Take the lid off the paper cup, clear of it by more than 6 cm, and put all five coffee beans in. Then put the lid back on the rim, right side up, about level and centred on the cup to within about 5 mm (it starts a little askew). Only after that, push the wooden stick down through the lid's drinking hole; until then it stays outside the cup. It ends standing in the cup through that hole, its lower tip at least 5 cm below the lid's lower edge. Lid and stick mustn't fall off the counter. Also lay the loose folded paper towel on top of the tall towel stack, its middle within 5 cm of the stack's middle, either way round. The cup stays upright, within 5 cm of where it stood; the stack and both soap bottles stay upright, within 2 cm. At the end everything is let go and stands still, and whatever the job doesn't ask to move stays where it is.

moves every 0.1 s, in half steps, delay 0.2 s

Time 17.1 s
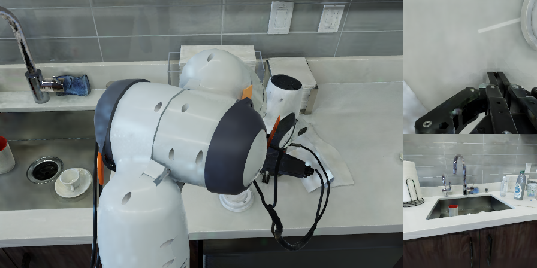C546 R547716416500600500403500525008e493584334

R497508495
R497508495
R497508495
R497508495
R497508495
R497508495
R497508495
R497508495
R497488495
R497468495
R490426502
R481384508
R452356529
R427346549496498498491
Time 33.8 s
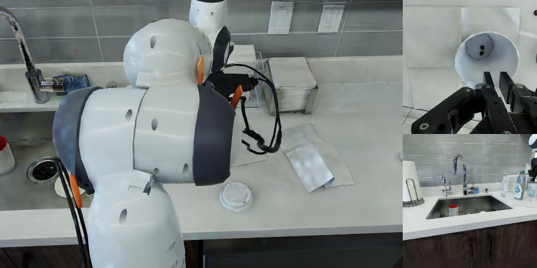C546 R505678444500600502403501476019e485581328

R460534345497522502508
R462554363500520503507
R467568384501516502500
R478584416503512500500
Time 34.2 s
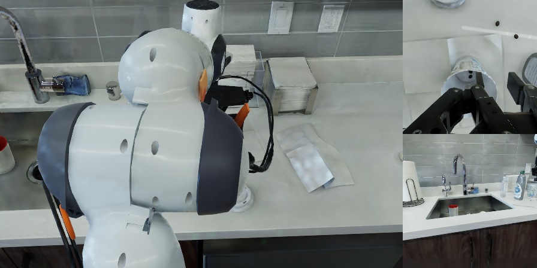C546 R501682427500600499401500487036e485577317

R484596443503508500500
R490604465
R496606481
R497598492
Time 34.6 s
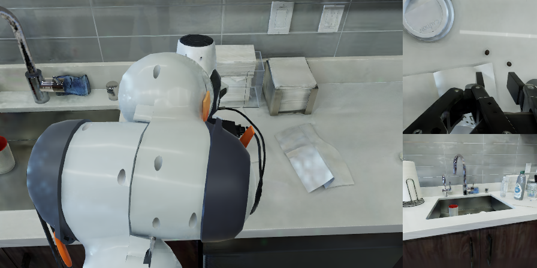C546 R498695417500600500400500492035e486577312

R499590498
R498570504
R496554505
R496536505
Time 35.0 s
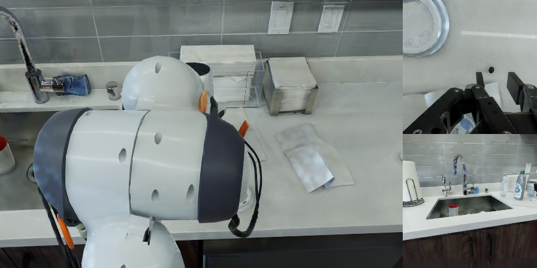C546 R498709415502600500400502491035e485578317

R495524503
R494516502
R494514502
R494510502
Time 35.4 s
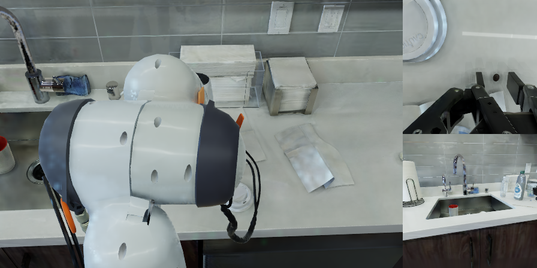C546 R498714416502600500400502492035e484579322

R494506502
R494504502
R494502502
R494502502
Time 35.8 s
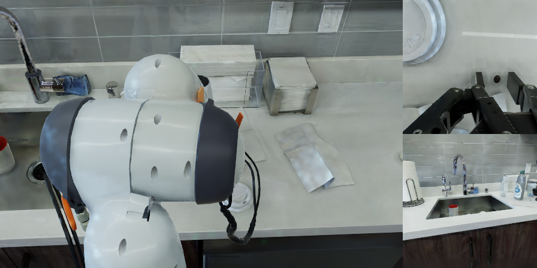C546 R498715416502600500400502492035e484579323

R494502502
R496502501
hold
hold
hold
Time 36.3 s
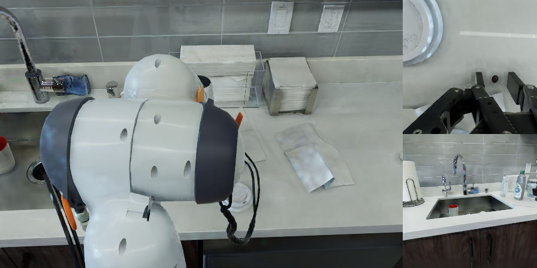C546 R497715416500600500400500493035e484579323

hold
hold
R501502502500502500491
R501504502500502500491
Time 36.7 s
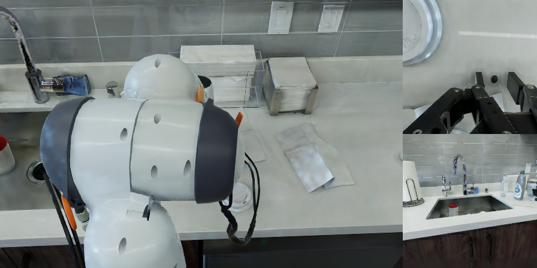C546 R497715416500600500400500492035e484579323

R501504502500500500466
R500504500499500498474
R500502500499500498476
R500502500499500498486
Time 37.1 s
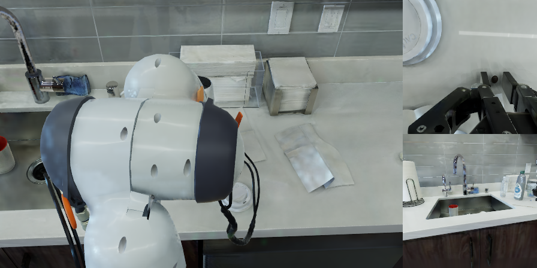C546 R497716416500600500400500492014e484579323

R500502500499500498493
R500502500499500498493
R500484500499500498493
R500466500
R502424499
R503382498
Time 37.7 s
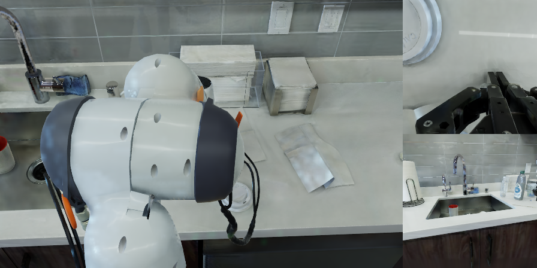C546 R497716416500600500400500492006e484579322

R513344501
R524322503500504497493
R553330519500510497493
R579346533498514497493
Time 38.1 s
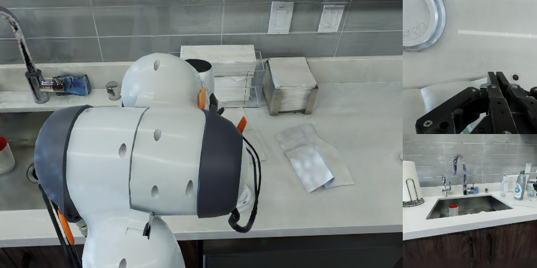C546 R497700418499600500400499491006e485577315

R580380566497516495493
R569408596495516496493
R540444616494514495493
R515472629492516496493
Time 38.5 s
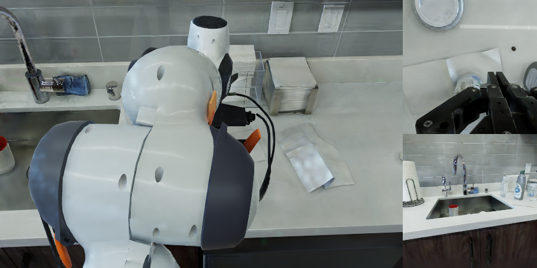C546 R505678425498600503400499497006e486577312

R501514616492514499493
R494544599492512499493
R495568567493510500493
R499580540494508499493
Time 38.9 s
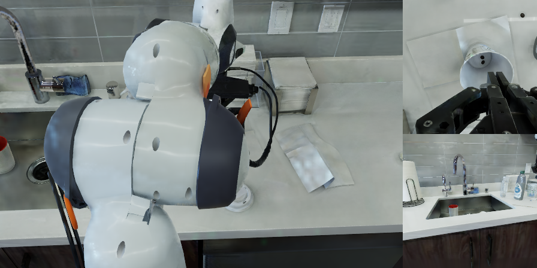C546 R507677441500600502400500501006e485580325

R503572525497506500493
R503562515500506500493
R501544509501506502493
R501530504
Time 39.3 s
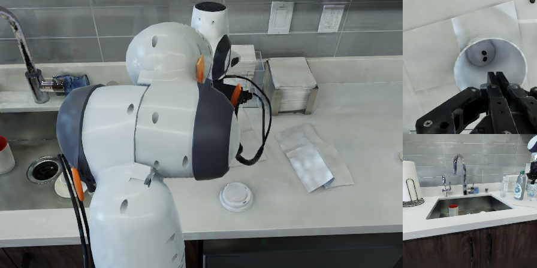C546 R506690446501600499400501502006e484584335

R502520499
R502512499
R500506497501504502514
R500502497501504502510
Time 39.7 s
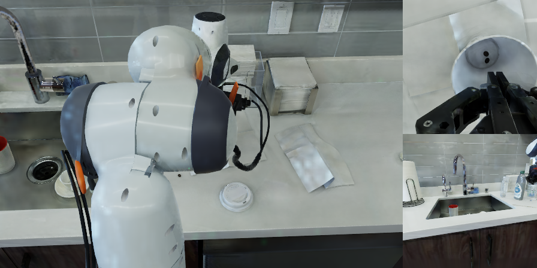C546 R506695447501600499400501503006e484585338

R500500497501504502510
hold
hold
R503498498
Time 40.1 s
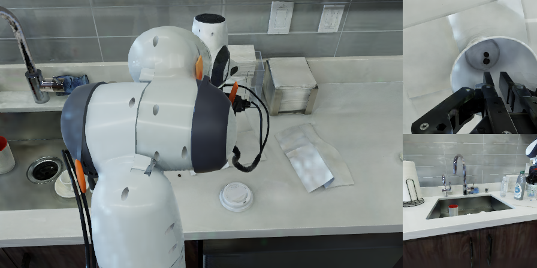C546 R506695447500600499400500503016e484585338

R503498498
R502498496
R500498497
R499496496
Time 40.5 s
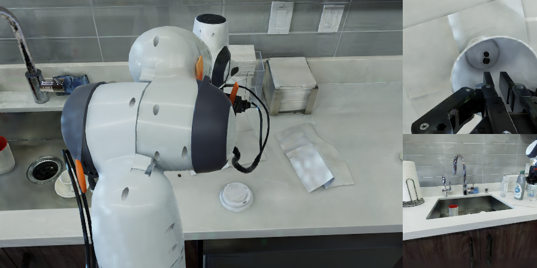C546 R507696447500600500400500504016e484585338

R498496497
R498496497
R499496498
hold
hold
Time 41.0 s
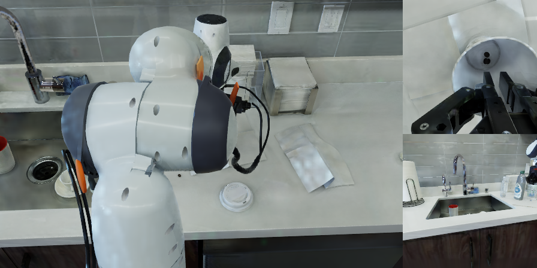C546 R507695447500600500400500505016e484585338

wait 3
R500482500
R500464500
R499426498
R500396497
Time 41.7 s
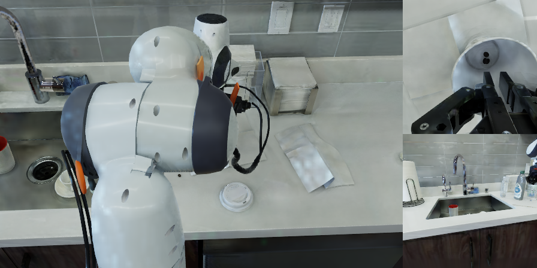C546 R506694447500600501400500505016e484584336

R490390482499496498500
R484398470500494497500
R463442433504488495510
R444482403507484495510
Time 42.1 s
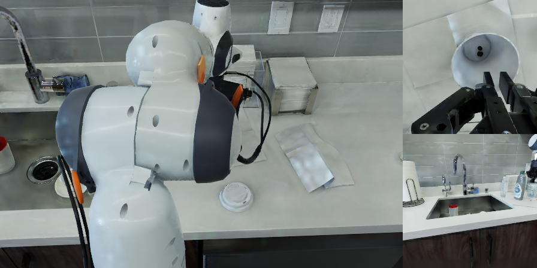C546 R504680446498600503400497504016e485581329

R427520375509480496517
R420538365514478495509
R430554376514478495507
R441564392514482495500
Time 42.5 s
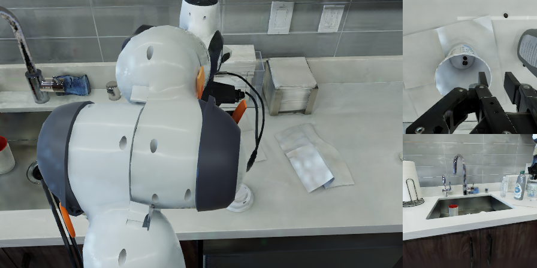C546 R495679433497600506400498495036e485578316

R463582426512486496500
R478598454509488496500
R490608482507492495500
R497612502504492495500
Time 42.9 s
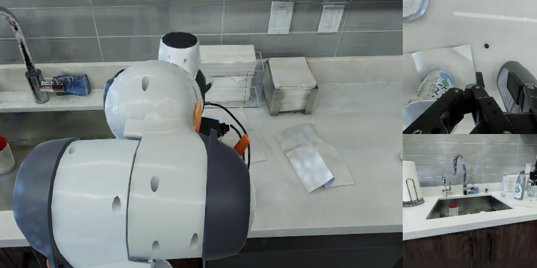C546 R487690420497599512401498489036e485576305

R500606514502494496500
R502598523500494497500
R500580524499494498500
R500562524497494500500
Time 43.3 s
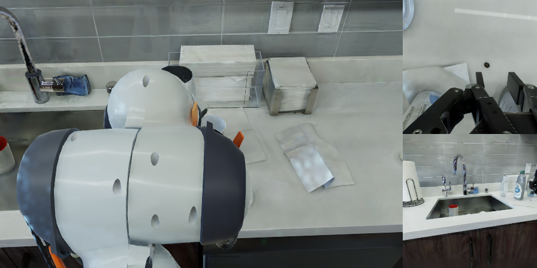C546 R486705418498599515401500488036e484576311

R502544523
R502530523
R502520523
R500516524
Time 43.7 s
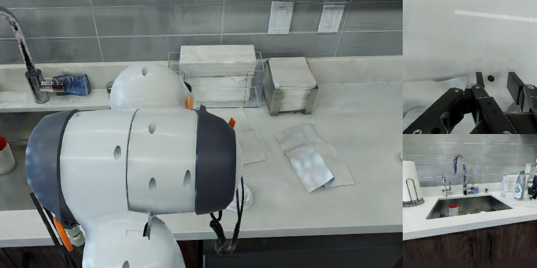C546 R486713418498599513401500488036e483578318

R500512524
R500510524
R502506523
R502504523
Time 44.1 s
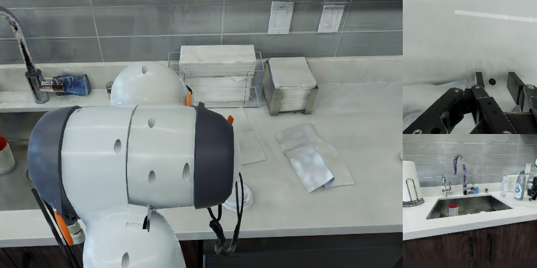C546 R486715419498599513401500488036e483578319

R502504523
R502504523
R502504520
R502506513
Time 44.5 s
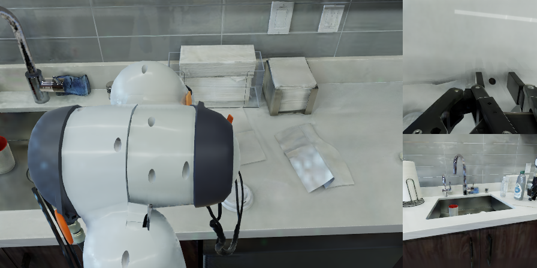C546 R486715420498599514401500487036e483578320

R502504506
hold
hold
R499496496
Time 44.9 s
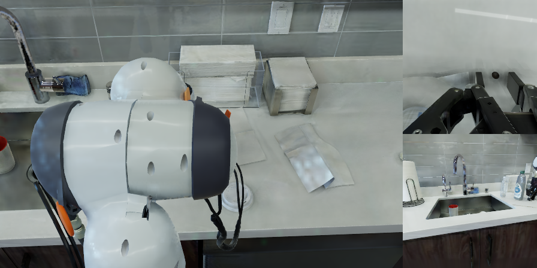C546 R486716422498599513401500485036e482579323

R499496496
R499496496
R499496496
R499496496
R499496496
R499496496
R499498496500500500491
R499502496500500500491
R499504496500500500466
R499504496500500500474
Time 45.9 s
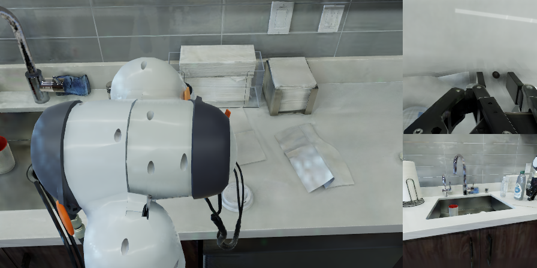C546 R486716422498599513401500485026e482579323

R499504496500500500476
R499504496500500500486
R499504496500500500492
R499504496500500500492
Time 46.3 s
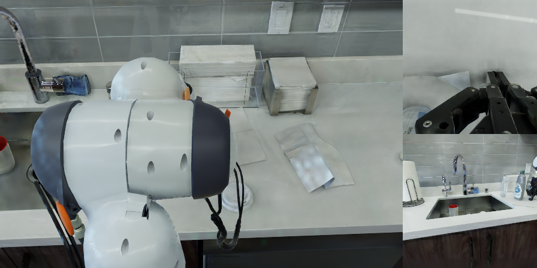C546 R486716422498599513401500485008e482579323

R499504496500500500492
R499504496
R499504496
R499504496
R499504496
R499504496
R500504497
R499504498
R500504500
R500504500
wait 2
R500486497
R501470494
R502428489
R502386486
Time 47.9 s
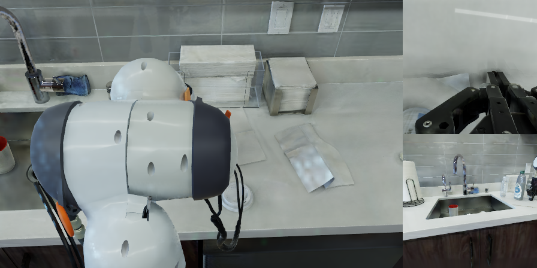C546 R486716421498599514401500485008e483578320

R510344493
R520316501500504497492
R543316531497510495492
R563326558491516494492
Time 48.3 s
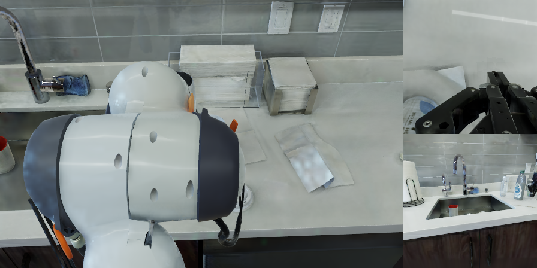C546 R484702419496599512401498484008e484577312

R584362592485520493492
R599396616483522493492
R601438630481522491492
R597468635480522489492
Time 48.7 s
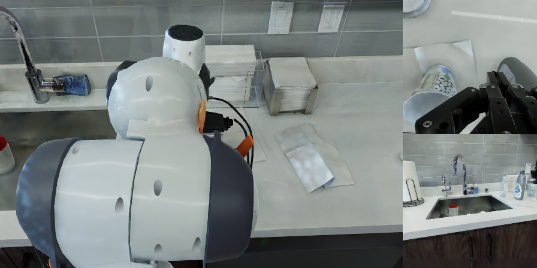C546 R492679426495599510401496489008e486576308

R578510619483520493492
R562536603485516493492
R544560574489512495492
R530570550492508496492
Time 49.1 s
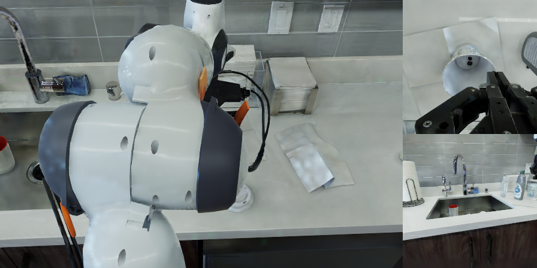C546 R503679440498600503400498497008e485579323

R521562537498506497492
R518550529
R516532526
R515520521
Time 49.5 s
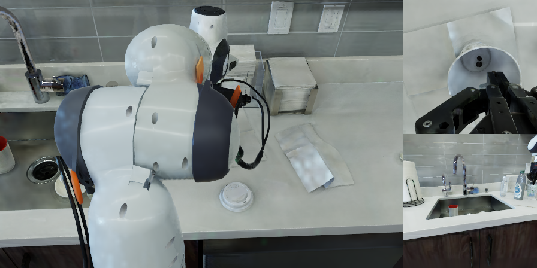C546 R504691444499600499400499499008e484583334

R514510517
R513506515
R513500515502502499514
R513496515502502499509
